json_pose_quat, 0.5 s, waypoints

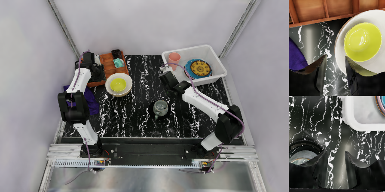R 337 -129 172, 72 -4 -70, 21 -94 27, 31. L 430 308 142, 53 -10 -84, 11 -98 19, 32. Camera -186 23 975, 51 1 -86, 1 -100 -1
{"right": {"position": [0.337, -0.129, 0.172], "rotation": [0.087, 0.909, 0.150, 0.380], "gripper": 0.031}, "left": {"position": [0.430, 0.308, 0.142], "rotation": [0.075, 0.956, 0.078, 0.271], "gripper": 0.032}}

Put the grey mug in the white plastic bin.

{"right": {"position": [0.268, -0.101, 0.141], "rotation": [0.121, 0.924, 0.073, 0.355], "gripper": 0.032}}
